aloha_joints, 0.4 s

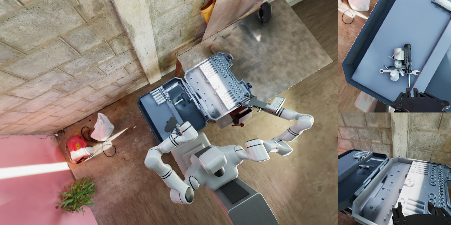R joints -26 79 -22 -102 -70 -102 143, 238 -415 168, 74 32 -59, 38 -92 -2, 62. L joints -96 -78 126 86 78 101 -292, 278 46 96, 0 0 -100, 49 -87 0, 13. Camera 320 122 1086, 11 -6 -99, -51 -86 0
[-1.679, -1.353, 2.193, 1.500, 1.358, 1.763, -5.095, 0.21, -0.458, 1.384, -0.375, -1.782, -1.228, -1.778, 2.492, 1.00]

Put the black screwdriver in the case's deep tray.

[-1.637, -1.352, 2.205, 1.493, 1.383, 1.746, -5.048, 0.20, -0.458, 1.384, -0.375, -1.782, -1.228, -1.778, 2.492, 1.00]
